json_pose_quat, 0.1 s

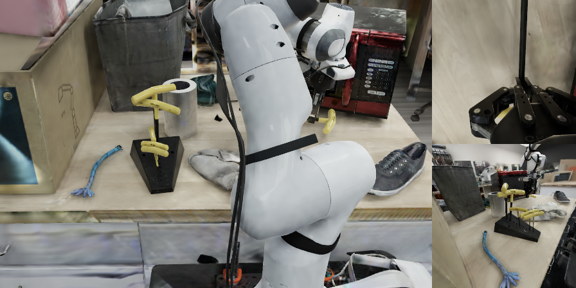R 620 -172 45, 6 10 -99, 93 -37 2, 11. Camera -546 159 687, 85 -3 -53, -3 -100 0
{"arm": {"position": [0.620, -0.172, 0.045], "rotation": [0.025, -0.826, -0.561, -0.053], "gripper": 0.011}}

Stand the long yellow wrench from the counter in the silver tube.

{"arm": {"position": [0.613, -0.151, 0.075], "rotation": [0.034, -0.770, -0.632, -0.076], "gripper": 0.000}}
